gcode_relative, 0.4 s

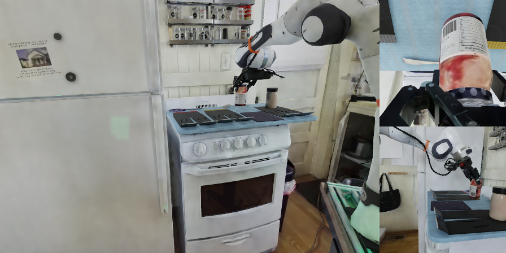R 590 501 175, 46 33 -83, -58 82 0, 66. Camera -641 331 311, 88 37 -28, 38 -92 -4

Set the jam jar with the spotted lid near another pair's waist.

G91 G1 X0.3 Y2.0 Z1.5 A0.2 B-0.4 C0.1 S25.0
